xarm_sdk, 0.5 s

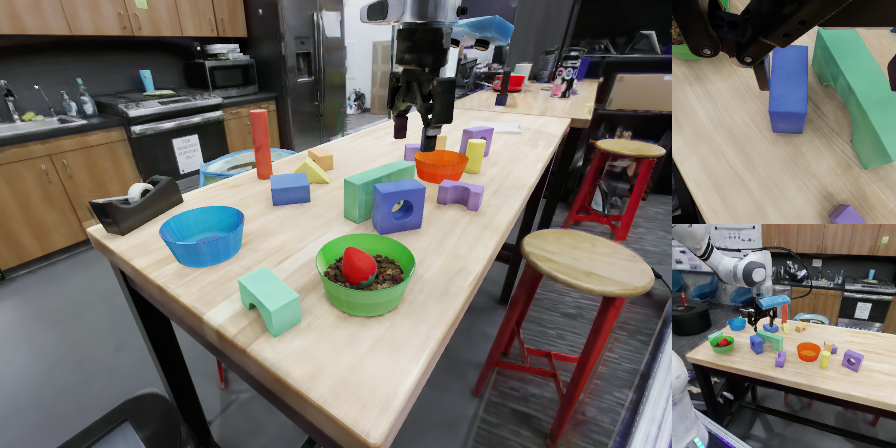R 459 -11 132, 0 1 -100, 91 -41 -1, 86. Camera 156 430 276, 65 -58 -48, -67 -74 -2
arm.set_servo_cartesian([459.0, -11.3, 132.2, -179.5, -0.4, 65.9])
arm.set_gripper_position(816)

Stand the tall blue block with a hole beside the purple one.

arm.set_servo_cartesian([443.2, 10.6, 119.2, -179.9, -0.1, 64.3])
